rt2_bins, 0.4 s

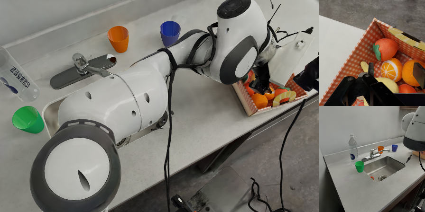R 284 -523 129, -39 -44 -81, -24 90 -37, 64. Camera 197 -2 769, 34 -28 -90, -63 -78 0

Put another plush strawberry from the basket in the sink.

0 117 115 103 128 128 128 70
